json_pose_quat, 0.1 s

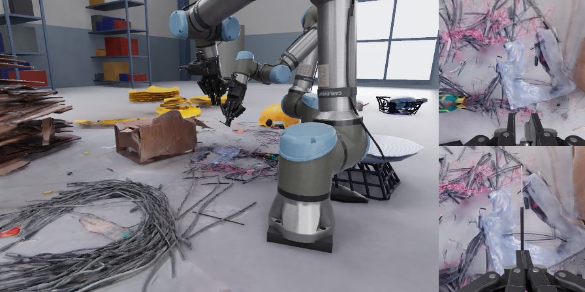R 349 -181 135, 14 43 -89, 93 -36 -2, 2. L 363 -64 238, -7 -25 -96, 96 -27 0, 20. Camera -20 1028 377, 31 -91 -26, -95 -32 0
{"right": {"position": [0.349, -0.181, 0.135], "rotation": [0.141, -0.802, -0.550, -0.185], "gripper": 0.002}, "left": {"position": [0.363, -0.064, 0.238], "rotation": [0.079, 0.791, 0.597, -0.106], "gripper": 0.020}}

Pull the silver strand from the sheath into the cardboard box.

{"right": {"position": [0.335, -0.157, 0.152], "rotation": [0.166, -0.766, -0.581, -0.221], "gripper": 0.000}, "left": {"position": [0.363, -0.064, 0.239]}}
